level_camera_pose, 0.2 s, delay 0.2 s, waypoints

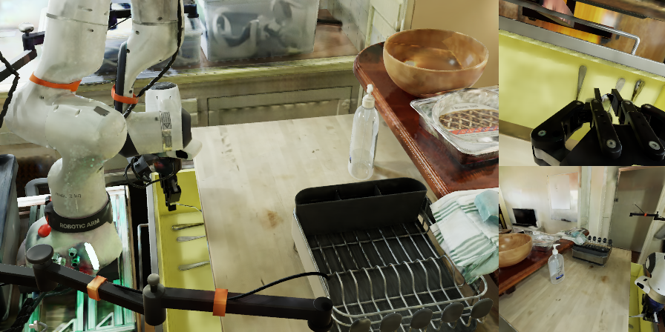R -209 1031 1281, -1 100 -6, -39 5 92, 17. Camera 1007, 0 58 82, 100 0 0
R448758570499600494461505592017

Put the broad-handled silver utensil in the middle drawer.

R453778576501600500483500599000
